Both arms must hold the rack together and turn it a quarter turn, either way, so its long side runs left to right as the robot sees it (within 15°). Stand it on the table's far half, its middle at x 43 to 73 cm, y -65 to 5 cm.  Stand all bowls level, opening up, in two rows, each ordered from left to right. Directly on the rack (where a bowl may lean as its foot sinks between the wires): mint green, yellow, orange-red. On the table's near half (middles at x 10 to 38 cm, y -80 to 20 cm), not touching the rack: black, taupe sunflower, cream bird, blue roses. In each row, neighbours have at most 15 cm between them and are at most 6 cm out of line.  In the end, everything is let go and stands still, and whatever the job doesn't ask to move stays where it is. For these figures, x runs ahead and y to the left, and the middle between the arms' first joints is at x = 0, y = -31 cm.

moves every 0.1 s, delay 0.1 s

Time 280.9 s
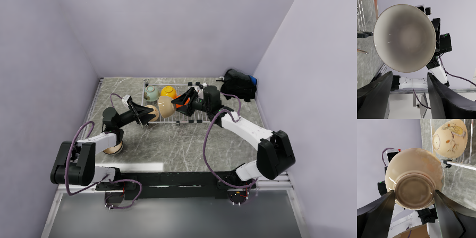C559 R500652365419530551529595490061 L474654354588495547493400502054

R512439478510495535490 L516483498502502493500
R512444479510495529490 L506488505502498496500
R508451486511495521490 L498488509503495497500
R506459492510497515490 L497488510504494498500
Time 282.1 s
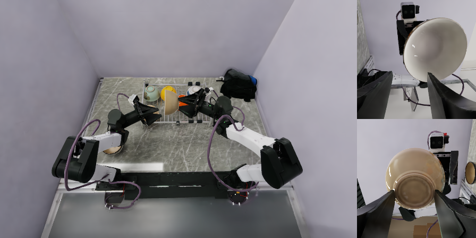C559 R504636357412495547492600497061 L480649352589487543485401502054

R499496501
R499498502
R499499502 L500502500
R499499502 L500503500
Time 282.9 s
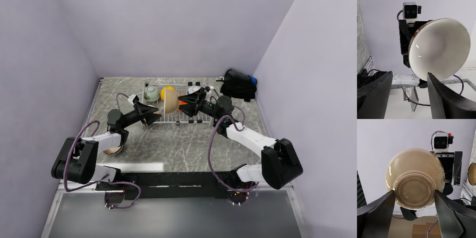C559 R504634357412493547491600499061 L480648352589487543485401502054

R500504501
R500504501
R500504501
R500504501
R500504501
R500504501
R500503501
R500503501
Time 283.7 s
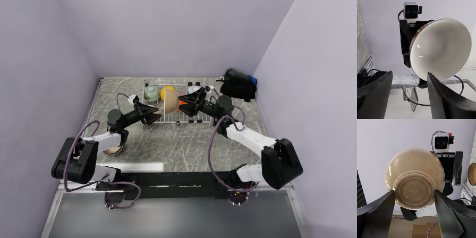C559 R504634357412493547491600499061 L480648352589488544485401502054

R500503501
R500502501
hold
L510497506501499503494
L520494512501497505494
L527492516501497505489
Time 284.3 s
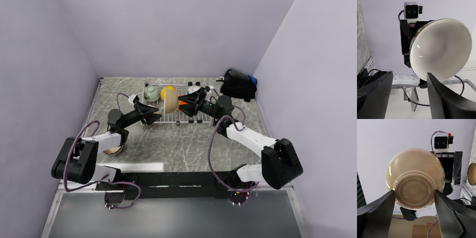C559 R504635357412493547492600499061 L482648352590489542487401502049

L527492518501496503489
L517498517499495502489
L510504516498495501489
L504507513497495501489
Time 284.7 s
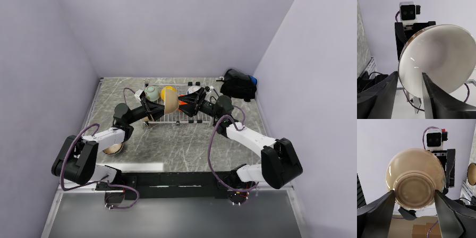C559 R504635357412494547492600498061 L489645355590490542489401499036

L502505509498496501489
L501502507499497500489
L501501505500498500489
L501500505500498500489
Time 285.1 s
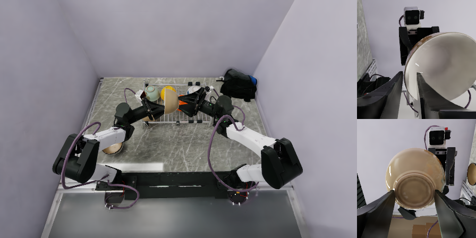C559 R504635357412494547492600498061 L489646356589491544490401501019

L501500504500498500490
L501500503500499500492
L500499502500499500494
L500496501501500499495
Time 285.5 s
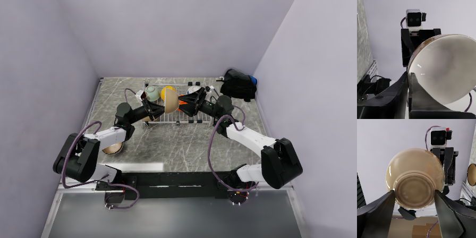C559 R504635357412494548492600498061 L490647357589493545491400502006

L500496501
L499496501
L499496500
R499501498 L499497500501500499504
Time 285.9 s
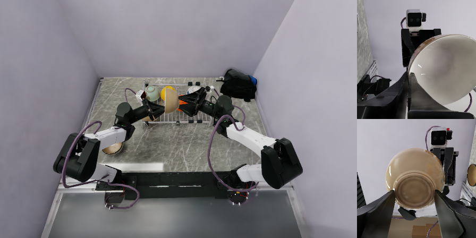C559 R504635358412493548492600499061 L490647357589492545490400502005

R499501498 L499497500
R499501498 L499497500
R499501498 L499497500
R499501498 L499497500
R499501499 L499497500
L500497500
L500497500
L500497500
L499497500
L500497499
L500497499
L500497499
L500497500
L500497499
L500498499
L500498499
R500501499499500500514 L500498499501500500490
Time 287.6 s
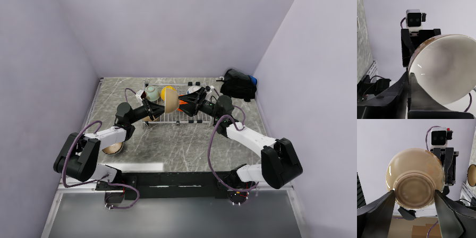C559 R504634358412493548492600499061 L490647357589492545490400501005

R500501499499500500511 L500498499
R500501499499500500510 L500498500
hold
L500502499
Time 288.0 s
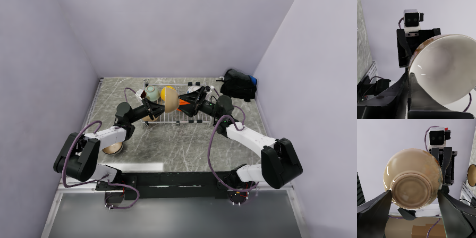C559 R504634358412493548492600499071 L490646357589491545490401499005

L500503499
R511502501 L500503499
R522503502 L500503499
R527504516501503496500 L492503503498498502496
R530505532502507493500 L484502506497497503496
